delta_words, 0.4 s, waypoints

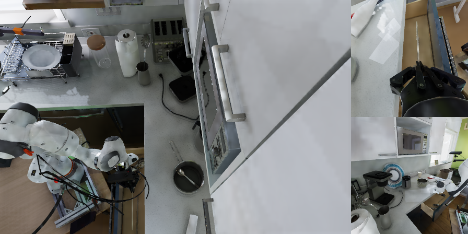R -227 1325 220, 23 76 -60, -97 24 -7, 6. Camera 1315, 1 89 46, 100 -1 0

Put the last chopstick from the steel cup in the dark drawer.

R right 1 down 64 tipaway 0 close 6
